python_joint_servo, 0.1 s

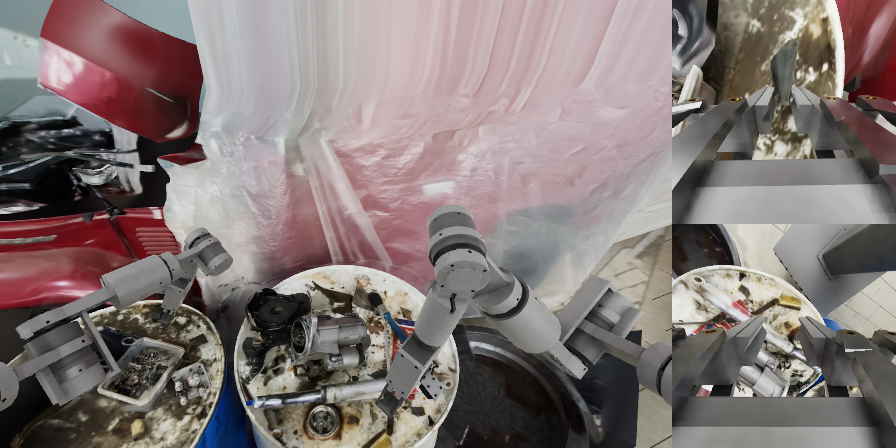R joints 154 -88 -123 -101 54 130 -144, 395 -100 188, 8 11 -99, -74 68 1, 36. L joints 34 81 -47 -40 -22 96 -123, 696 498 31, 4 49 -87, 100 -6 0, 18. Torso joints 59. Base. Camera 102 2 786, 82 1 -58, 1 -100 -1
right.servo_j([2.685, -1.542, -2.146, -1.756, 0.951, 2.262, -2.516])
right.gripper.move(0.036)
left.servo_j([0.599, 1.405, -0.813, -0.704, -0.379, 1.680, -2.139])
left.gripper.move(0.018)
torso.move(0.059)
base.move(0.000, 0.000, 0.000)

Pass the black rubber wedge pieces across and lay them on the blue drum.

right.gripper.move(0.038)
left.servo_j([0.600, 1.414, -0.810, -0.683, -0.379, 1.661, -2.139])
left.gripper.move(0.000)
